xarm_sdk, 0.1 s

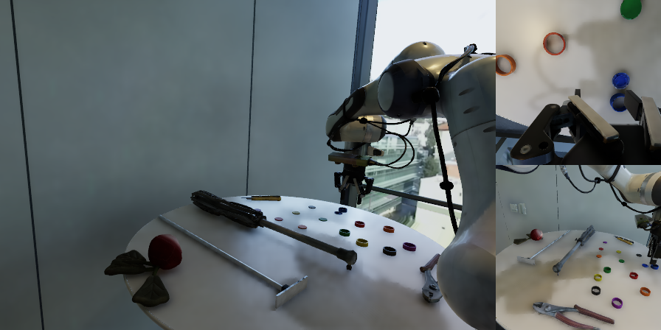R 493 -475 65, 1 1 -100, 100 5 1, 61. Camera 18 470 347, 74 -66 -16, -66 -75 4
arm.set_servo_cartesian([492.7, -474.6, 64.9, 179.5, -0.3, 92.9])
arm.set_gripper_position(592)

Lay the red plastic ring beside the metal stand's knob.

arm.set_servo_cartesian([428.4, -420.1, 59.2, 180.2, -0.3, 93.1])
arm.set_gripper_position(596)
